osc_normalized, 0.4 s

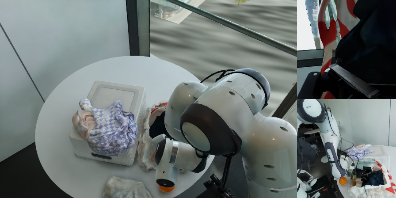R 522 -85 92, 72 -66 -21, -14 16 -98, 88. Camera 60 336 969, 56 -33 -76, -51 -86 0

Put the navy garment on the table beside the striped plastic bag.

[0.008, 0.001, -0.013, -0.001, -0.017, 0.005, -1.00]
